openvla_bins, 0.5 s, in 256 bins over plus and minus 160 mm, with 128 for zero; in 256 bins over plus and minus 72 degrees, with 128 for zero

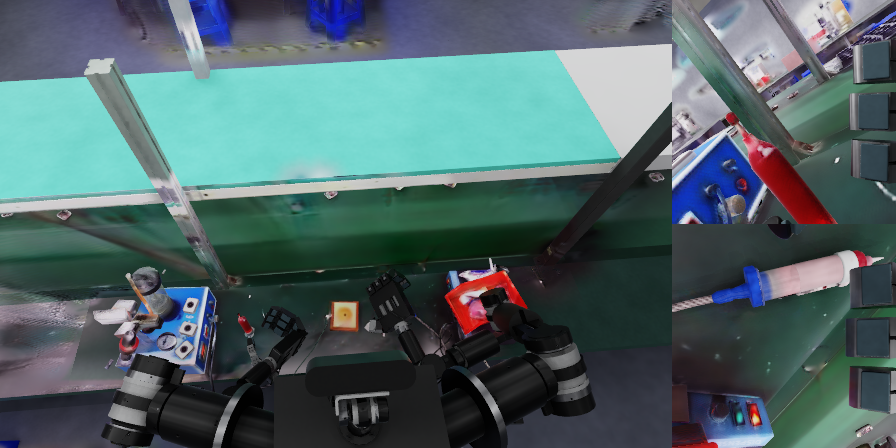R 191 271 1371, 52 28 81, -17 96 -22, 46, tips -109 -64 132, -112 -115 133, -87 -134 134, -63 -152 126. L -253 353 1316, -83 -46 33, 56 -70 45, 56, tips -111 61 134, -117 124 136, -93 143 134, -69 162 127. Camera 1380, -1 -55 -84

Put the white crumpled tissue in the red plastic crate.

75 174 113 98 121 116 100 128 128 128 128 128 128 128 128 128 128 128 128 128 128 128 128 128 128 122 128 128 128 128 128 128 128 128 128 128 128 128
